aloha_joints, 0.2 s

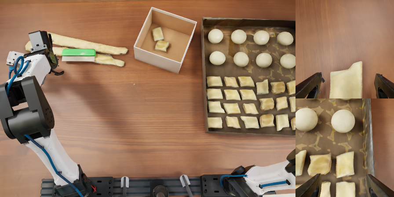R joints -53 101 69 -30 -30 -45, 315 -528 124, 64 -1 -77, -2 -100 0, 51. L joints 15 124 80 -26 -40 -58, 412 471 43, 9 68 -73, 99 -15 -2, 59. Camera 38 27 919, 29 0 -96, -2 -100 -1
[0.264, 2.160, 1.403, -0.458, -0.699, -1.011, 0.63, -0.921, 1.754, 1.197, -0.527, -0.529, -0.783, 0.54]

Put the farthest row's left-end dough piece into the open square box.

[0.263, 2.204, 1.356, -0.393, -0.698, -1.013, 0.64, -0.921, 1.754, 1.197, -0.527, -0.529, -0.783, 0.56]
